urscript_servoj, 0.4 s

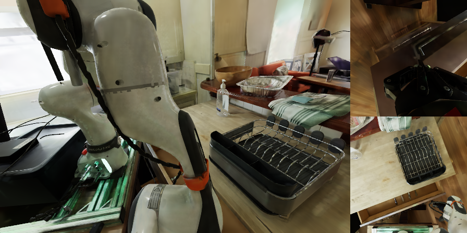R joints -45 43 -10 -128 56 136 -104, 271 -273 -85, 20 51 -83, 0 85 52, 1. Camera 282 -537 497, 6 90 -44, 99 -11 -11
servoj([-0.7861, 0.7586, -0.1702, -2.2379, 0.9844, 2.3747, -1.8082])
rq_move(253)

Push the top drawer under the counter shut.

servoj([-0.8063, 0.9551, -0.1335, -2.0577, 1.0012, 2.3650, -1.7715])
rq_move(252)
